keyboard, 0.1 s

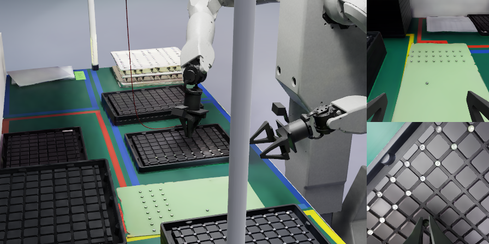R 19 814 1829, -10 98 -17, -87 0 50, 8. L 212 701 1482, -92 32 -22, -23 0 97, 89. Camera 891, 0 39 92, 100 0 0

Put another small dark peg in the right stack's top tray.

R> w15 x5 L> x1
